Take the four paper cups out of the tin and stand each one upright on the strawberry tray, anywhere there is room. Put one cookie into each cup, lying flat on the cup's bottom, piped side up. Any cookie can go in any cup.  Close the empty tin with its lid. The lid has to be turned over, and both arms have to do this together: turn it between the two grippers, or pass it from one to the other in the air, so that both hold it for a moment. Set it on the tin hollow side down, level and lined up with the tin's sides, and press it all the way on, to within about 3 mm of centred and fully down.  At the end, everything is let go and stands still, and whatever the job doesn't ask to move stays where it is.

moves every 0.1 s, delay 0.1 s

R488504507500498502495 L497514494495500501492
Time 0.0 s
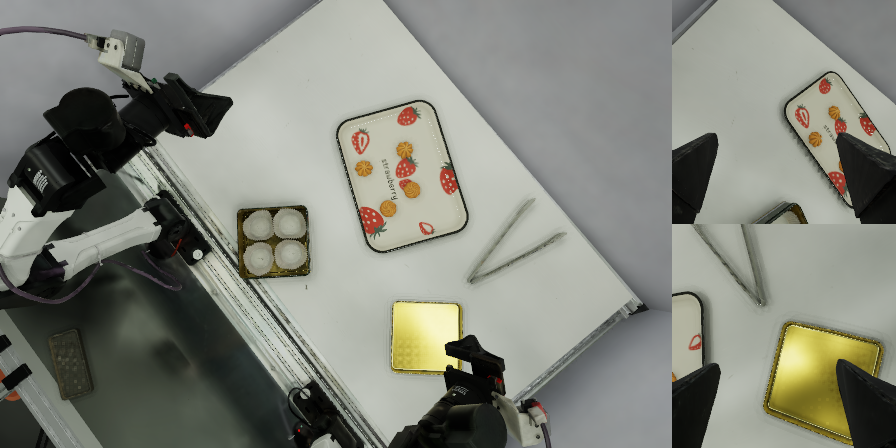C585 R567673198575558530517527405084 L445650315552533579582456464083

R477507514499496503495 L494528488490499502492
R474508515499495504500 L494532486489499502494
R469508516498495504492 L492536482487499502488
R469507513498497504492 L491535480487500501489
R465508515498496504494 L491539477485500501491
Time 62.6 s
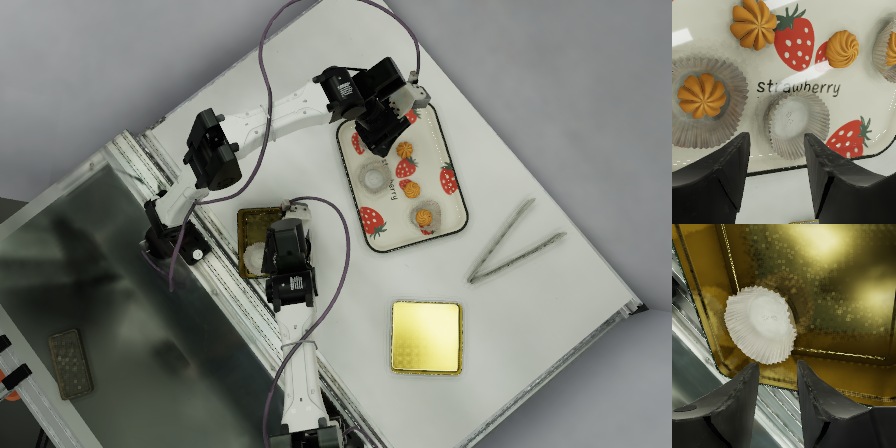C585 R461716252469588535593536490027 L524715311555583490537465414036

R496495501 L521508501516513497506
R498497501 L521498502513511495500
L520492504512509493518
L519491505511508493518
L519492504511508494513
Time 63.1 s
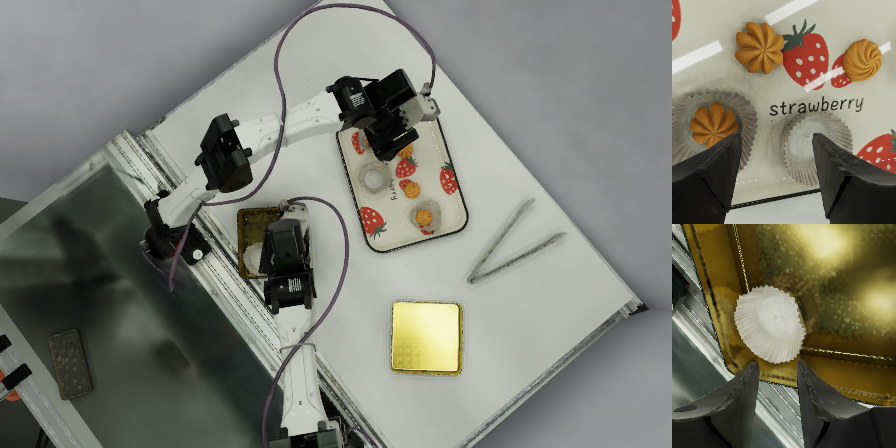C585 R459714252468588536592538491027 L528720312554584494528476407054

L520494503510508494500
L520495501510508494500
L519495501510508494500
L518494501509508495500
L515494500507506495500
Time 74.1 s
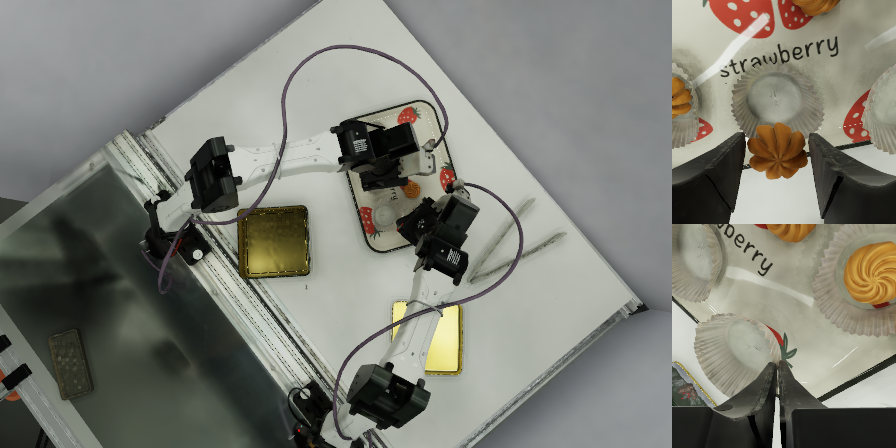C585 R539719272493588548574537443002 L521719296542591502505500400042

R506525499 L508494502501500497490
R506522499 L505502501
R506519499 L502506500
R506517498 L501509499
R506516498 L500509499
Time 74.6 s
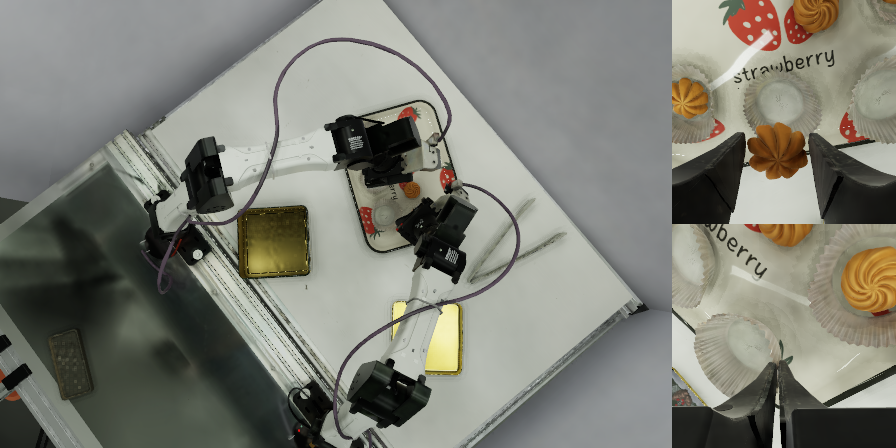C585 R539721272493587548574537443002 L523713297547588504506501400042

R505516497 L500508500
R505516497 L500508500
R504515497 L500508500
R503510498 L500508500
R501503500 L500506500
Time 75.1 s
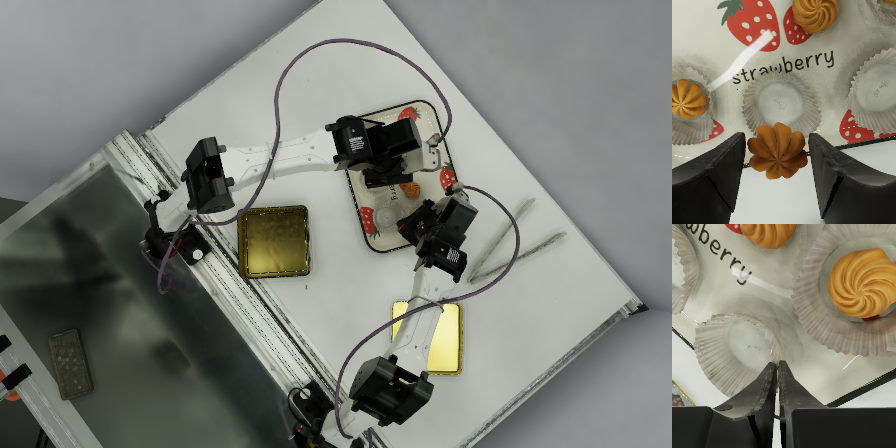C585 R541725271493588547573537442002 L523714297547588504506501400042

R499498502 L500502500
R498497502
R498497501
R499497501
R499498500
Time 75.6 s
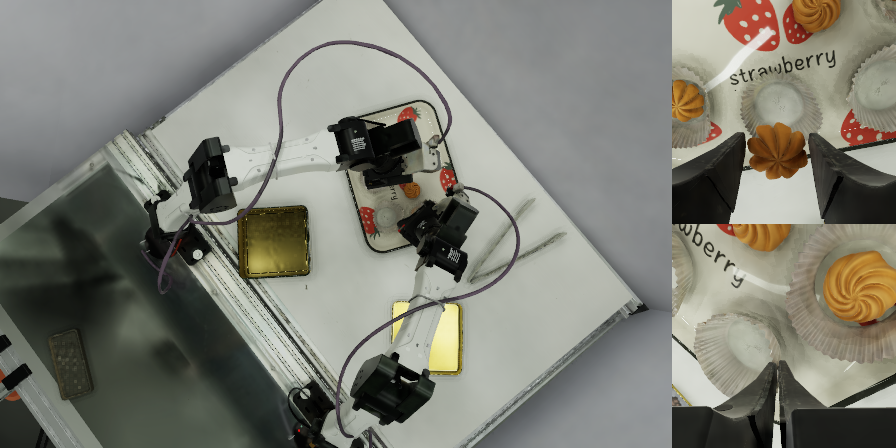C585 R541726272492588547572538442002 L523716297546589503506501400042

R499498500
R499498500
R500498500
R500498500
R500498500
R500498500
R500498500
R500498500
hold
R500498500
hold
R501498500501500500524 L500515500
R500498500501500500524 L502529500
R500498500501500500521 L501530500
L499536500
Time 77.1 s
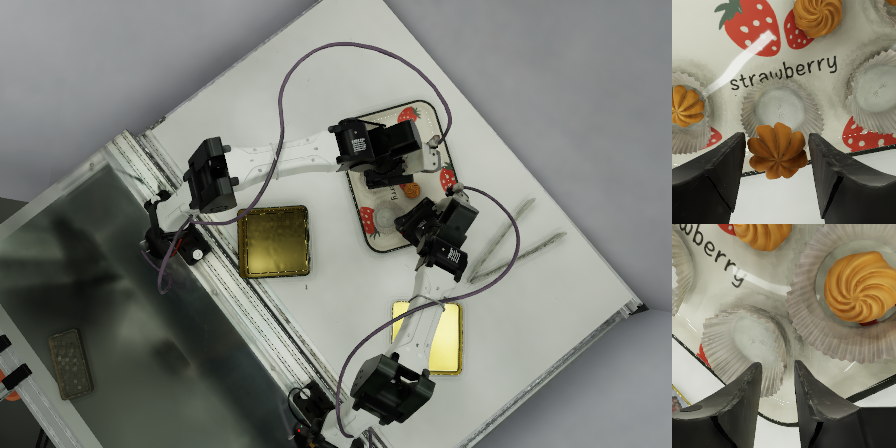C585 R541726272492588547573538442024 L524718297547588504506501400042

L501536500
R503484498 L501536500
R507469496 L499534500
R508467496 L499528500
R511460486501501497500 L498522499
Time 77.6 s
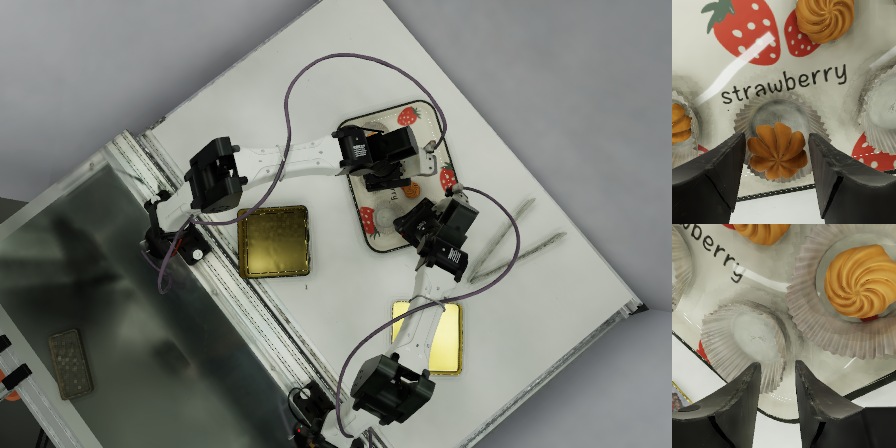C585 R541725271491588546573538442025 L525726297547588504506501400042

R511460474500502495500 L497519499
R510463466498503495500 L495519499
R509473457496505493500 L494519498499500503490
R509485452494506492500 L493519498499500503490
R508497447492507491500 L492519498499500504490
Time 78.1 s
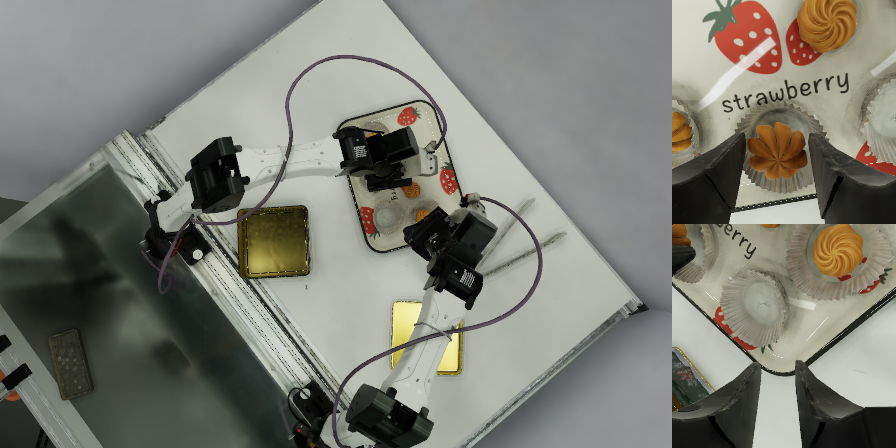C585 R544710263496587549573536442025 L526727297549587504506502400042

R509499463495505492500 L492518498499500504490
R512497466496506490500 L494514498499500503514
R514495466497506489500 L496510499499500502506
R514497457496507488500 L498505500500500501505
R514495468497506490500
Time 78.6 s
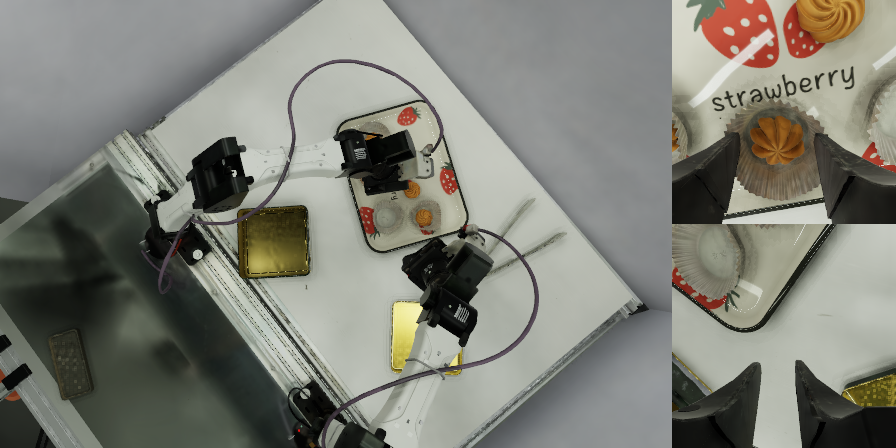C585 R543709246504590543571527436025 L524731297547588504506501400049

R516493468498506489500
R515495467497506488500
R513499456495507488500
R513498465496506490500
R515494467497506489500 L499491500
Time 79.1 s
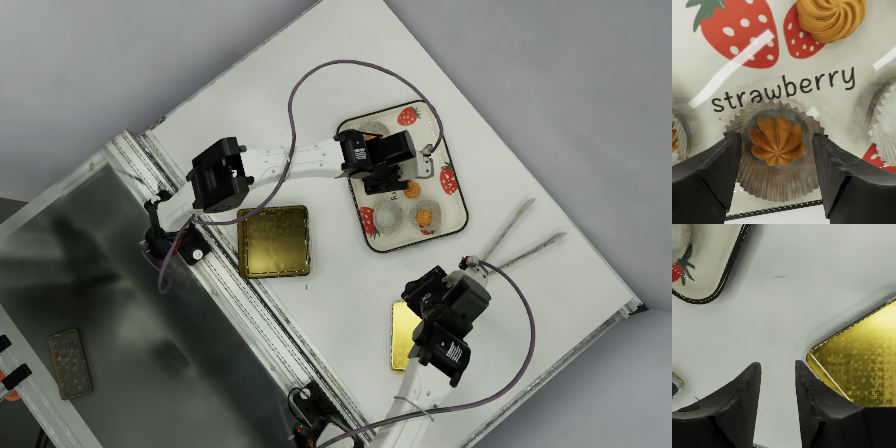C585 R545706231516590540570519431025 L524731297547588504506501400048

R515496465496506489500 L499481500
R513499455494507489500 L499472500
R512499464495506491500 L500472500
R513496464495506490500 L505465500500501498500
R513498462495506490500 L508462498500503497500
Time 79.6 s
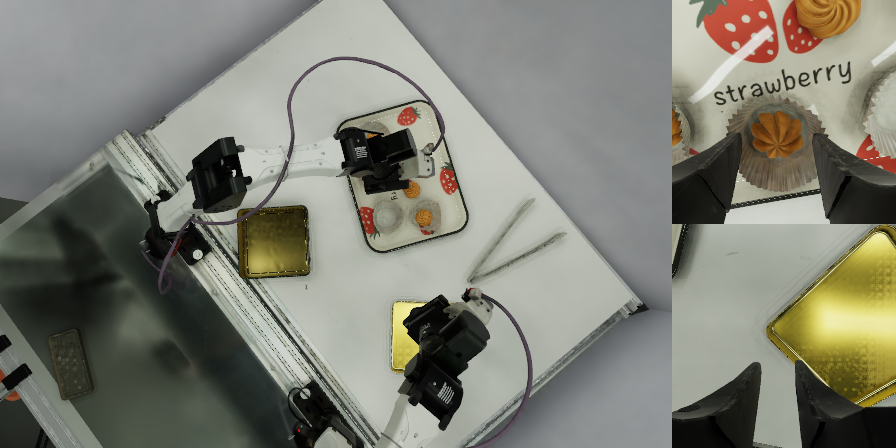C585 R547703218527589538567511426025 L524728296545589503506501400048

R512501453493507490500 L511457497500504496500
R511500463494506492500 L509466496500504496500
R511497467494505491500 L514480491499511495505
R510500468494505493500 L520493486498516494505
R507505472493504495500 L532495482498522490507
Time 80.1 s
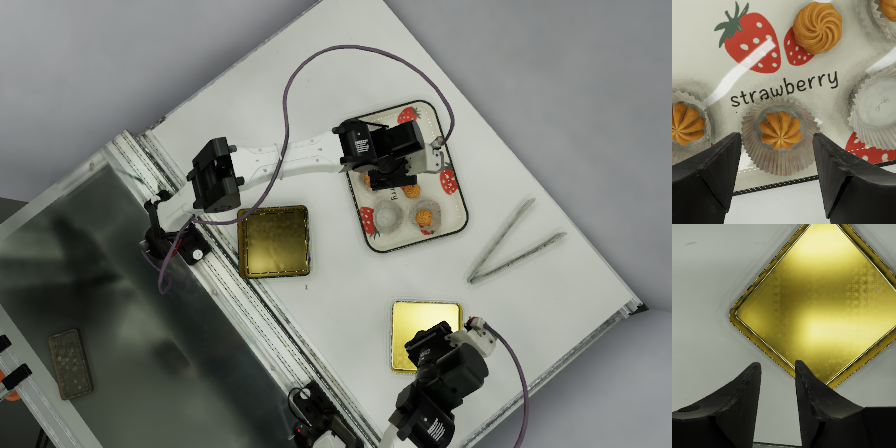C585 R549700206537586534564503423025 L527719297550587502503501400050

R507504479494504496500 L538494482498523488500
R506504490495502498500 L533490484499519488500
R504506492495502499500 L531486487499517488500
R504507493495502500500 L528484489499515488500
R503507494495502500500 L529483490499514488500
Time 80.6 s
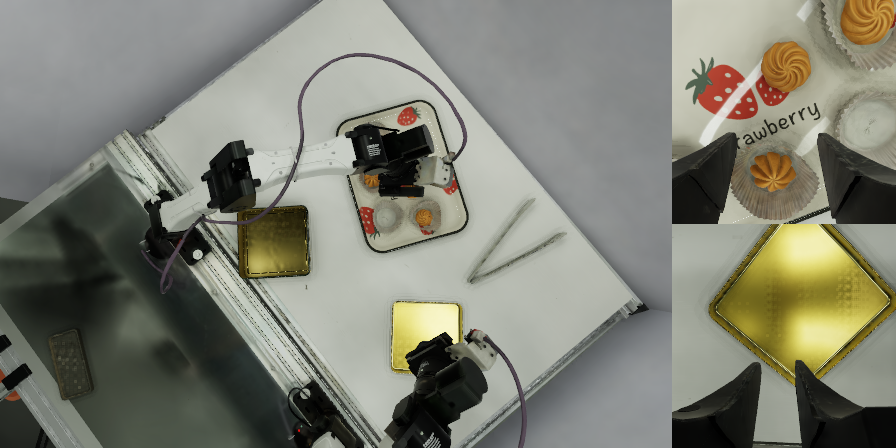C585 R550699201541585532562500422025 L536723293554583489483498401055

R503506495496502500500 L525485490499513489500
R502506496496501501500 L521486490499512491500
R501505497497501501500 L518486491500511491506
R500503498 L518484491500510491506
L516485491500509492500
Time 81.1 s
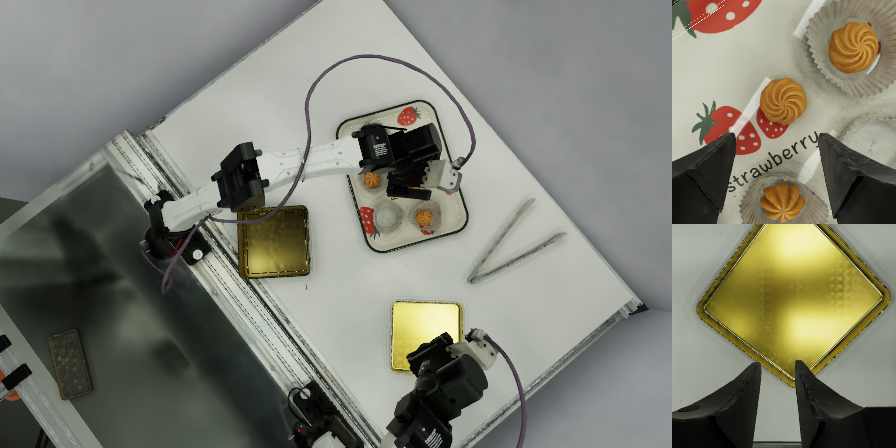C585 R551701200542586528561496421025 L542723291558579482473499404058

L518485491499509492500
L515485492499508493500
L511486492499506494500
L505486493499505496500
R500498501 L504486494500504496500
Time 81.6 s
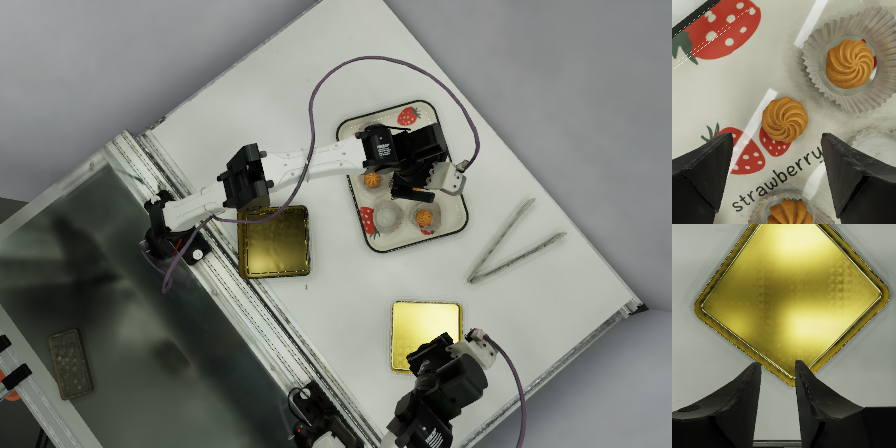C585 R550701199542587528561496421025 L546723291561577479468500405061

L504486494500504496500
L504486494500503497500
R500499501 L504486494500503497500
R500498501 L503487496500502497500
R500498501 L502491498
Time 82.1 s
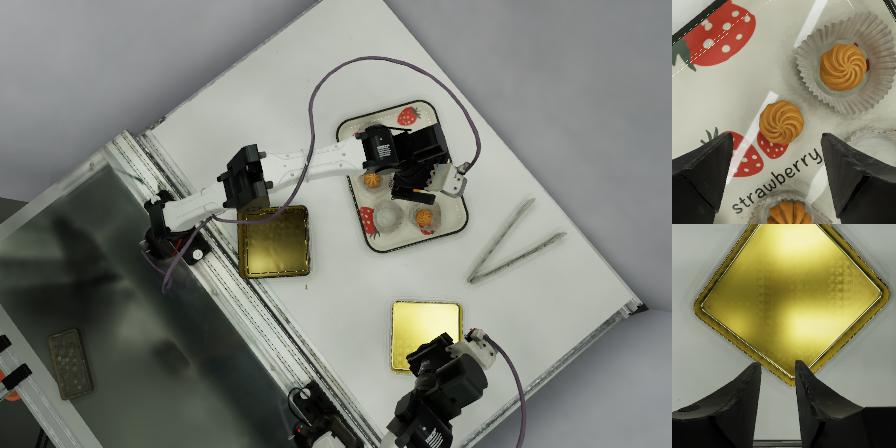C585 R550701199542587527561496421025 L547722289562575477465500406061

R500499501 L499496500
R500499501 L499496501
R500499501 L499496502
L499496502
R500499501 L499496502
L499496502
L500496502
L500496502
L500496502
L500496502
L500496502
L500496501
L500496501
L500496501
L500497501
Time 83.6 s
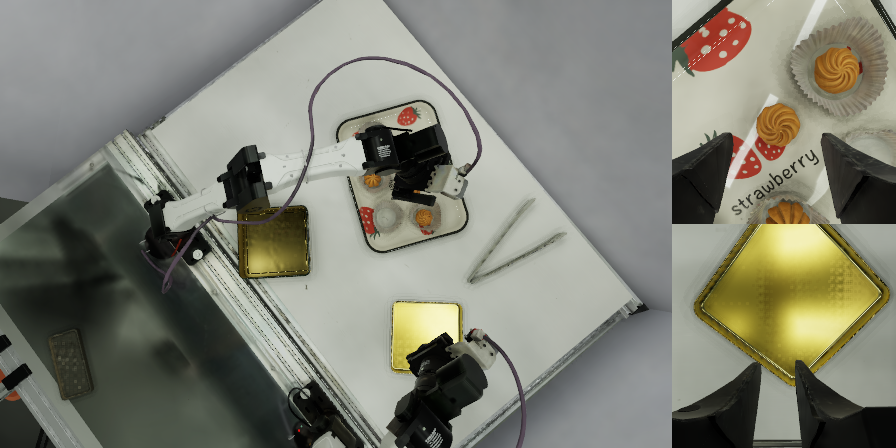C585 R550701199542587528561496421025 L547721289562575476464500407061

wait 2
L500504501
L500504501
L500504501
R507503501500494500500 L501517500
R513506502498489501500 L502529500500500503500
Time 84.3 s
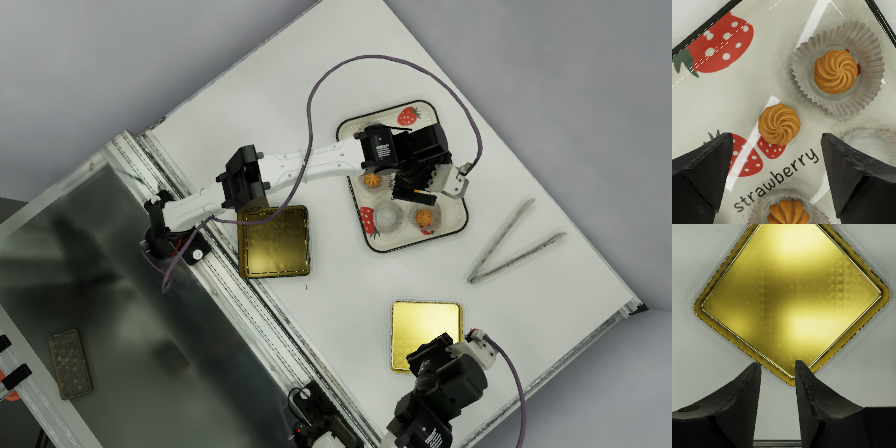C585 R550701199542587528561496421025 L547719289562574477464501407061

R521511502497482502500 L502538500501500503500
R527515504495476502500 L505538501501500503500
R531515507496472502500 L504541502501500503500
R531513508496469501500 L502541501501500504500
R531512508497468501500 L501541501501500504500
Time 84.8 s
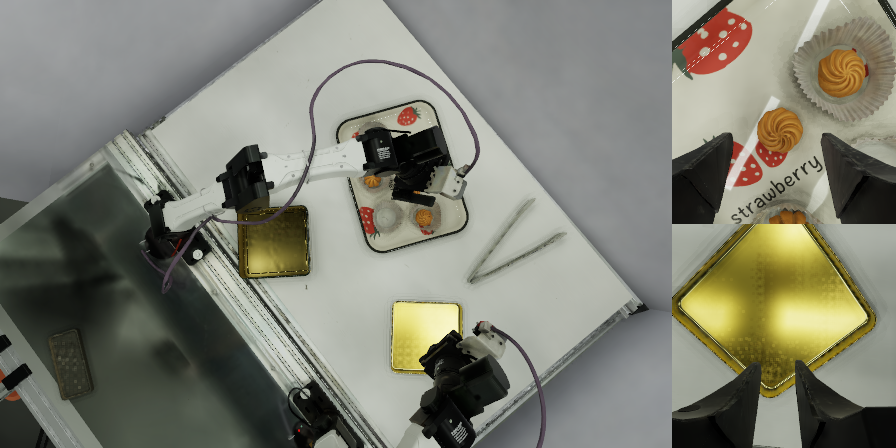C585 R558706199532590530574496433025 L547724289563574477464501407061

R529513507496468501500 L500541501501500504500
R527515505496468502500 L499541500501500505500
R524517503495468503500 L499540501501500505500
R523518501494468504500 L499536500501500505500
R521518500494468505500 L499534500501500505500
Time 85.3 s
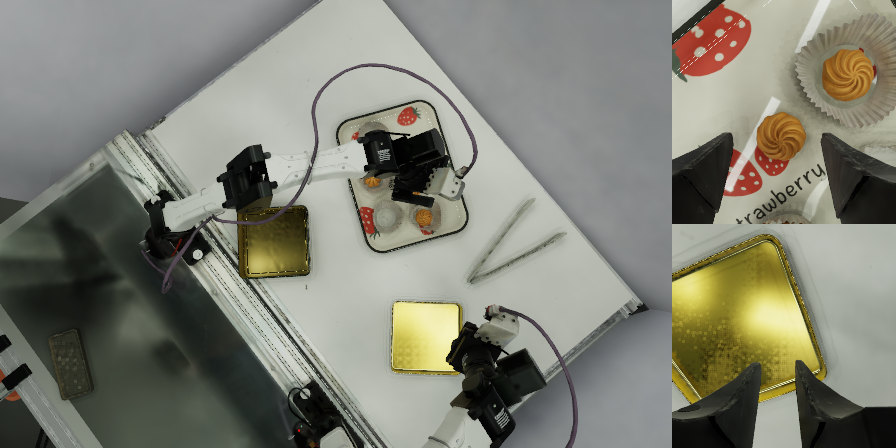C585 R571712203520591535593493464025 L548727289563574477464501407061

R516516500495471505505 L498533500501500505500
R510514499496475506505 L497533500501500505500
R501510498497483506500 L497533500501500505500
R496506497498489505500 L497533500501500505500
R492505497499493505500 L497529500501500505463
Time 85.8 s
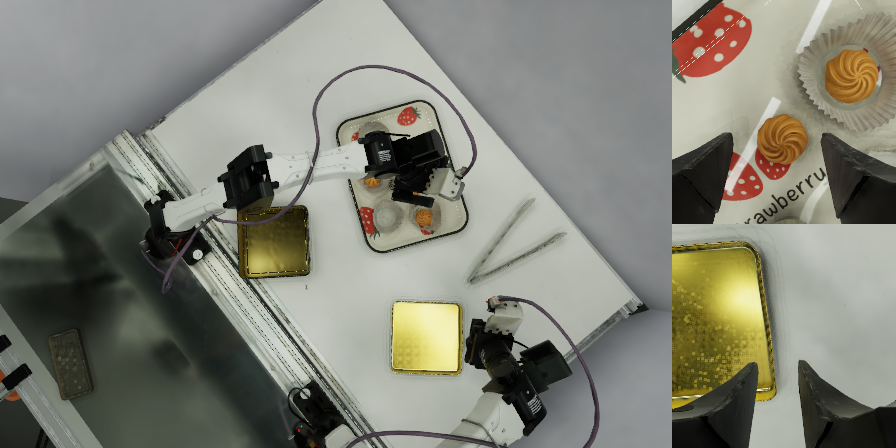C585 R577715204511593535599493488029 L548729289563575477464501407061

R492505497499496505500 L498520499500500503463
R492504498499497505500 L499509499500500502473
R493504498499498505500 L499506501501499501483
R494504498500498504500 L499506501501499501483
R496504499500499503500 L499506501501499501483
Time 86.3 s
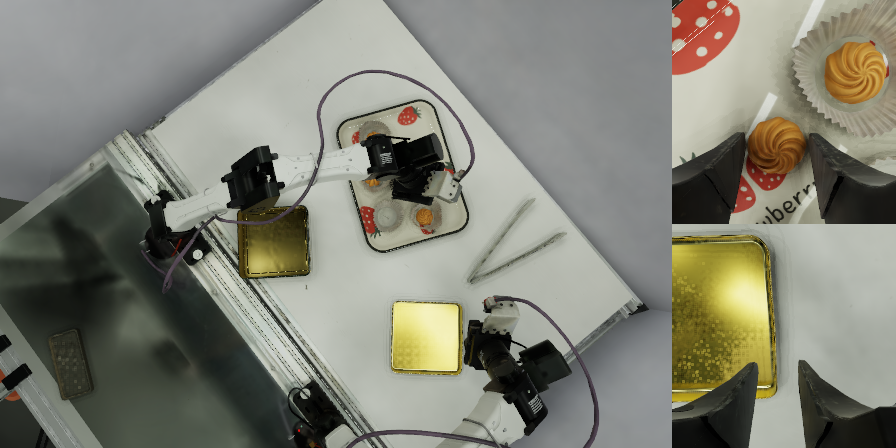C585 R576716203508593535600495492029 L548734288561576476464500407042

R498503499 L499491501500500500490
R499502500 L498476501500500499490
L498462500500500497490
L498447501499499496490
L498435500499500495490
